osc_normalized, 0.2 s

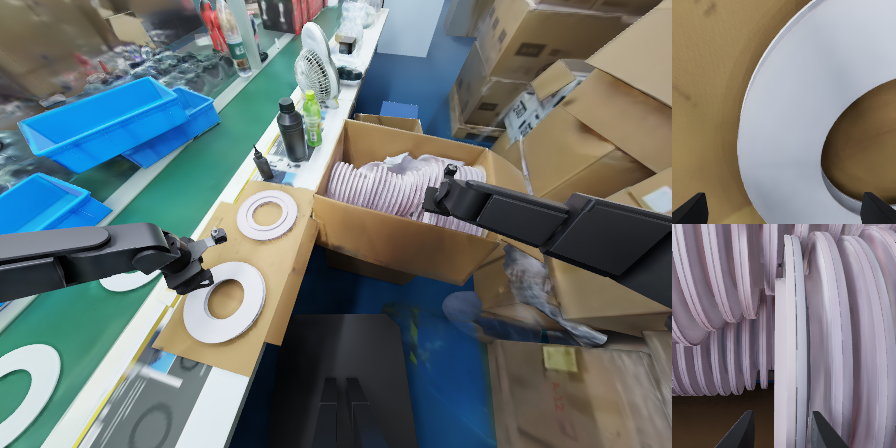R 568 -286 44, 40 -11 -91, -28 -96 0, 25. L 351 360 69, 0 0 -100, -77 -64 0, 69. Base. Camera 218 25 543, 50 0 -87, 0 -100 0

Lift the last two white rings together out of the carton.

[0.015, -0.006, -0.026, 0.000, 0.000, 0.000, 0.48, 0.000, 0.000, 0.000, 0.000, 0.000, 0.000, -0.41, 0.000, 0.000, 0.000]
